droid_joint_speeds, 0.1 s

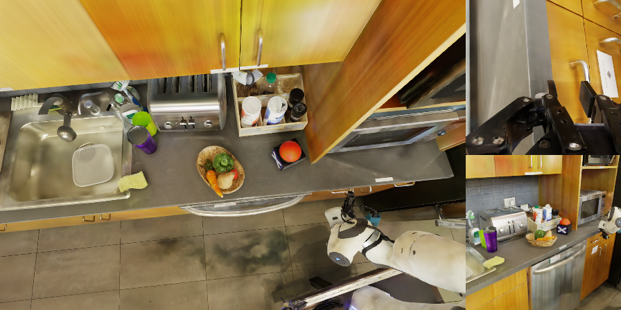R joints -2 8 7 -159 -115 130 57, 415 -93 -20, 52 -64 -57, -58 23 -78, 30. Camera 435 425 1095, 28 -9 -96, -33 -95 -1

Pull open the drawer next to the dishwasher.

[0.21, 0.52, 0.15, 0.19, 0.05, -0.39, 0.14, 0.66]
